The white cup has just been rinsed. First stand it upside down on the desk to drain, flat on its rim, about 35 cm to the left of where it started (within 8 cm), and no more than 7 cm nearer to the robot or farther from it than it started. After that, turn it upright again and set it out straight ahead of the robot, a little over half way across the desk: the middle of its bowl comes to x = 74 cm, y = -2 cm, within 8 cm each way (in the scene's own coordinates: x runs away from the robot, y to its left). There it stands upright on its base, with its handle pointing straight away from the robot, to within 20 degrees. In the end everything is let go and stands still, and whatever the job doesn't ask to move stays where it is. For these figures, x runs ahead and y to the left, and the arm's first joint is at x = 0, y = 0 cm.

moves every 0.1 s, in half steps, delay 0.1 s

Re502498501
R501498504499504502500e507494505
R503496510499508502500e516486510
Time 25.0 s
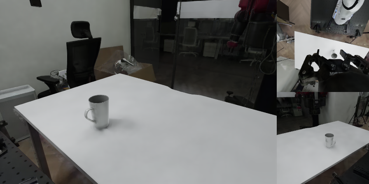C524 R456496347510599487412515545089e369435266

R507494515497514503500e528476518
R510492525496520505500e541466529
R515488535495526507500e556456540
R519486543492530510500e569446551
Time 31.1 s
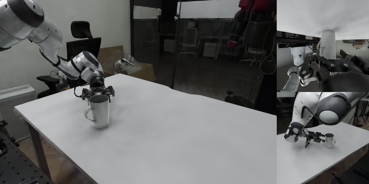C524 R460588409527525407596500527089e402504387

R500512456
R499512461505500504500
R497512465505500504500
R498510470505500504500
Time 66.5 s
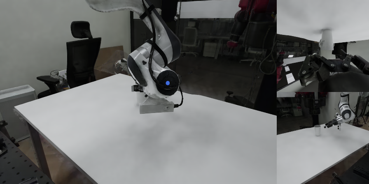C524 R512577434488543590401501486089e443458361

done
